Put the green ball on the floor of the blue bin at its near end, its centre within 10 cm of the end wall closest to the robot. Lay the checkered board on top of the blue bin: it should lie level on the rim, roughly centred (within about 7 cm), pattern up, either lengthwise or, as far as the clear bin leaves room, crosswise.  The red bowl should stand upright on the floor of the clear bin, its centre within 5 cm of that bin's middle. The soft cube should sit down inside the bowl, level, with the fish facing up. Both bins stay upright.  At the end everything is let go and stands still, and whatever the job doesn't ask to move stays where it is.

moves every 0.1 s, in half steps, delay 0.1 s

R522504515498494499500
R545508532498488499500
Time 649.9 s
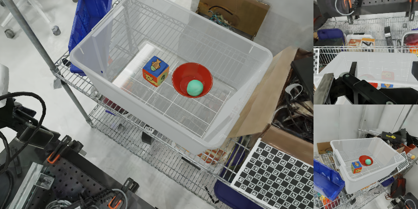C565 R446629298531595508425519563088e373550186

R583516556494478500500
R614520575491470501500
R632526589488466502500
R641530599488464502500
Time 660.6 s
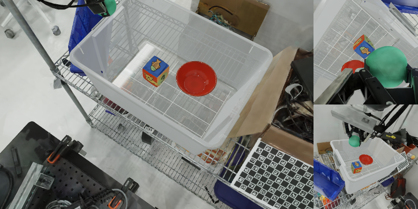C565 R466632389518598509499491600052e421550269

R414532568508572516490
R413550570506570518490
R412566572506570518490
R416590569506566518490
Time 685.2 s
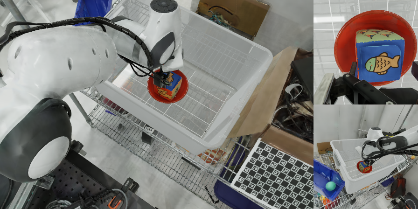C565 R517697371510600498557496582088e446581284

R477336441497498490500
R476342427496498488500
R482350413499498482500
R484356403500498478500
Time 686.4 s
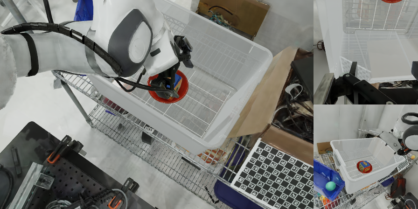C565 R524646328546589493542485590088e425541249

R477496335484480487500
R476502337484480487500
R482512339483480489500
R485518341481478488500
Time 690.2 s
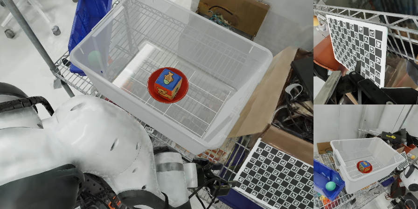C565 R567707284591541509467556576065e460575268

R552524510503494497490
R551522512505494498500
R537518511504496500500
R533518509
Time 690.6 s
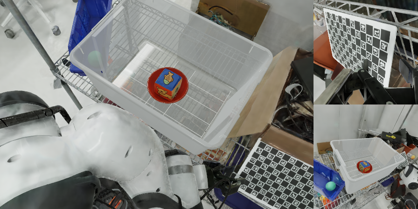C565 R574709285591538512466558574055e463580268

R527516509
R526516511
R522516509506500502500e518520488
R521516506505500504500e518518488
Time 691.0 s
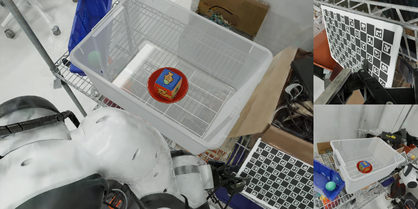C565 R578710286592537513466558574055e466583267

R520516504
R521514502
R516514504
R508512506
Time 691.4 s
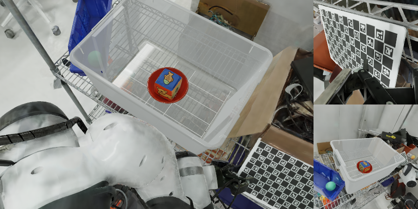C565 R581711286592537514466557575055e467585266

R504512506
R500510504
R498508504
R499506502
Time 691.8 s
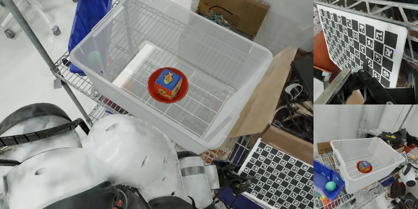C565 R582712286592537514466557575055e468586266

R497506501
R499504502
hold
hold
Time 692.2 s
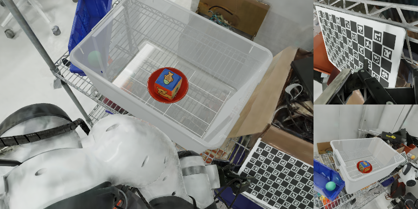C565 R582712286591539514465556575055e468586266

hold
hold
hold
R500500500501498498460
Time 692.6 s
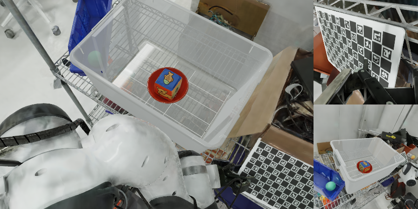C565 R582712286591539514465556575055e468586266

R500500500501500498460
R499498497501500498460
R499498497503500499460
R486480492503502497468
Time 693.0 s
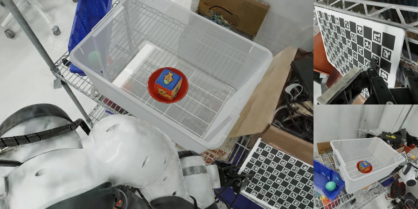C565 R582712286591539514465556575031e468586266

R470466488505504498470
R447438476506508496470
R427412468509512495470
R407392464511516494472
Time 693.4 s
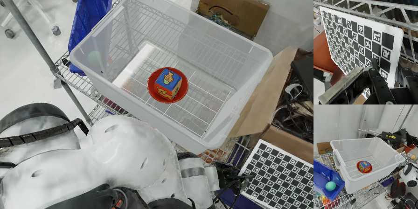C565 R580708284592537513467556576026e466581265

R394384463513518495475
R386380462514518493478e419370465
R383380459514520493481e415374459
R389390459514520493484
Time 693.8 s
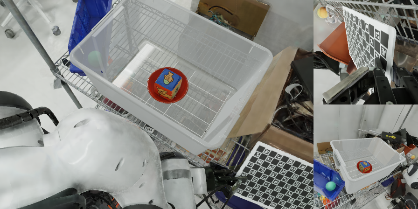C565 R570694280594532508476552582013e459568262

R394400463512520492487
R410420472509516493490
R425438478507512494493
R445460486501514509495
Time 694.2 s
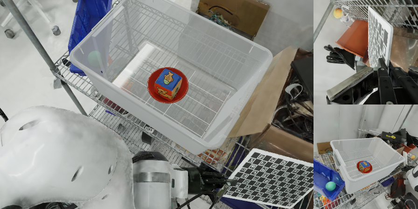C565 R559683276595530502483548586004e451558258

R464470487498520521500
R477474486493524532500
R481480488493524538496
R486486488493522538496
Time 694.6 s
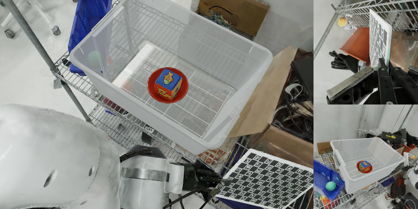C565 R556681276591540493486547587005e447553255

R487494484494520536496
R488500482494518530496
R490502483495514524496
R489502485495508517496
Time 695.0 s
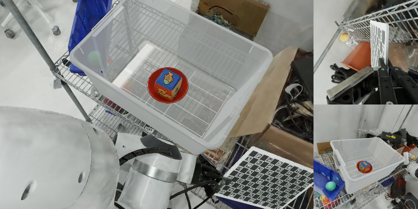C565 R556680276584553485487547587004e446551253

R489500485495506511496
R489500485497504507496
R489502485497504507496
R489500485498504506496
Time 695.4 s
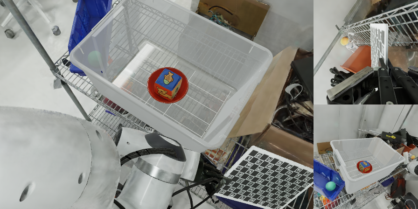C565 R555680276582555483486547587004e446551252

R491500485498504506496
R494498489
R494496493
R495496496
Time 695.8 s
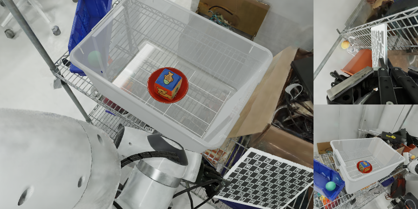C565 R555681274580557482486547587004e446551252

R494496498
R496496500
R496496500
R497494501
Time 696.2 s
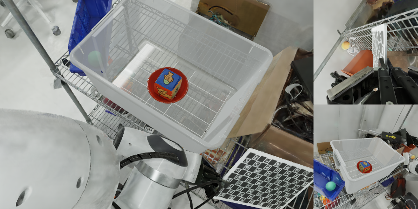C565 R554681274580557481486548587004e445551252

R500494500
R502496501
R504496500
R504496500
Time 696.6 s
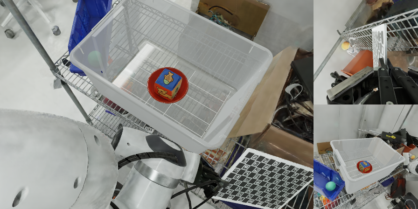C565 R554681274580557481486548587004e445550252

R504496500
R504496500
R504498502
R504498502
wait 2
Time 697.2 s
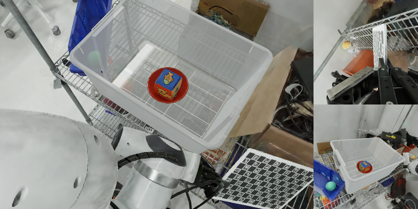C565 R554680273580557481487548587004e444550251

R486478498499496497496
R468458493498494495496
R439424490495486491496
R418394490494478489496
R401376494493470486496
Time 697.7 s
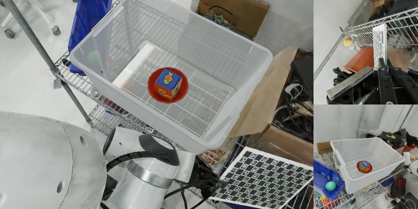C565 R549674273583554483485550585004e438545247

R391366497492464484496
R386364503490460483496
R384366509488456482496
R384368519486454481496
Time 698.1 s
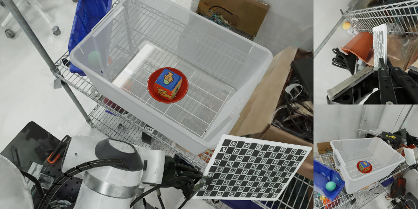C565 R535657274588548496473556579004e422537232

R385368527485452479496
R384374541484450476496
R384380552482450475496
R383392569478452476496
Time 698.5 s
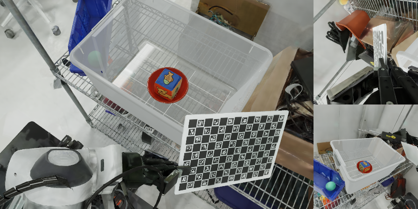C565 R519640280591540513462565566004e404535214

R386400579474454474496
R390416593473458472496
R394428601471464471496
R401444611469468470496
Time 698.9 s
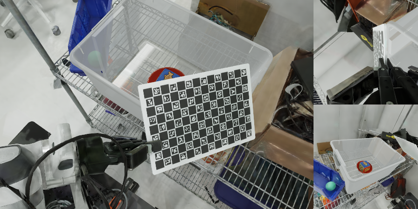C565 R503628293591531528459578548004e390538203

R407454616467472469496
R415466623465476469496
R421476630465480469496
R425488640467480469496
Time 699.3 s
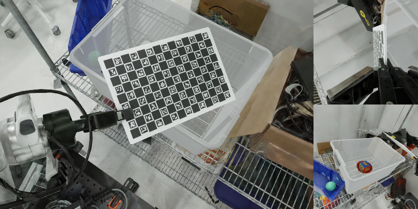C565 R488622309591521535468590529004e387538204

R429498652471480471496
R431510662474478474496
R432520667475476477496
R432530671478474480496
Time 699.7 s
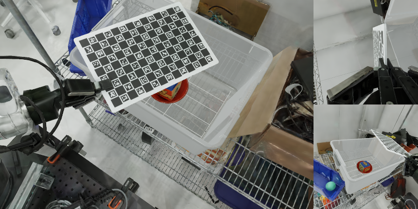C565 R477621326590511543482598512004e391536214

R434534672482472482496
R433540674485468483496
R434544676487466484496
R434552676491464485496
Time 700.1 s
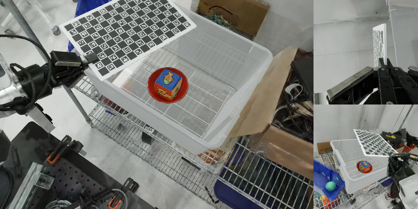C565 R467624346584506554492600501004e399535229

R435556674493464486496
R440558661496464490496
R446556648499468493496
R459548621500474496496
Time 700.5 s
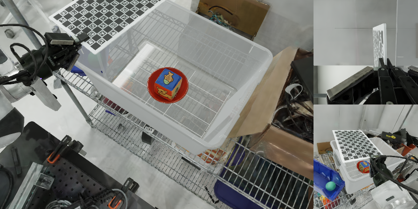C565 R458630366574501567501600497004e407537244

R466540599501480498496
R478528571502486501496
R486516550503490503496
R489508537503494503496
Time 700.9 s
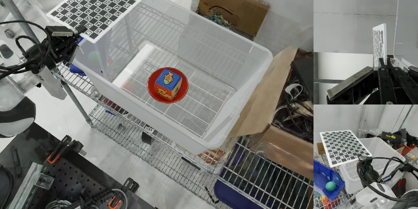C565 R455634374569500572503600496004e412540252

R492504531503494503496
R492504529503494503496
R491506527503494503496
R493508523
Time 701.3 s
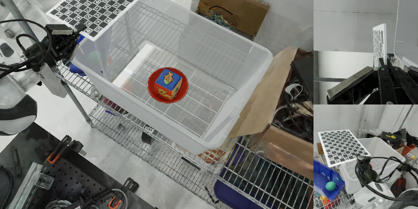C565 R454634376568500573504600497004e413540254

R496508516
R498508510
R500504504
hold
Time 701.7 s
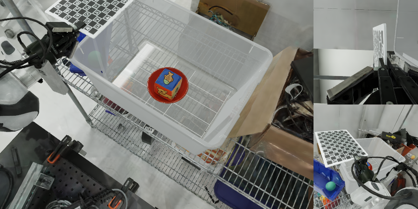C565 R453635379567500574502600497004e414541255

R503498497
R502498496
R502498496
R500498496
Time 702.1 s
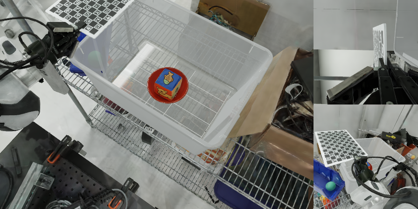C565 R454635379567500574502600498004e414541256

R499498497
R499498497
R499498497
R500498496
R479504520495490502496
R459510542491482507496
R445516562489474511496
R440518573488472513496
